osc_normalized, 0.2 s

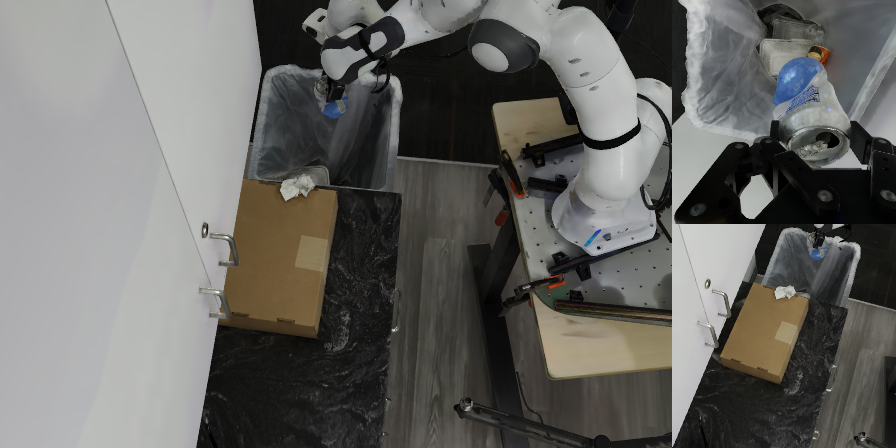R 517 -411 52, 17 1 -99, -5 100 0, 65. Camera 624 741 1714, -5 -43 -90, -99 11 0

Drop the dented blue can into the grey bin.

[-0.003, 0.002, 0.003, 0.000, 0.000, 0.000, -0.51]
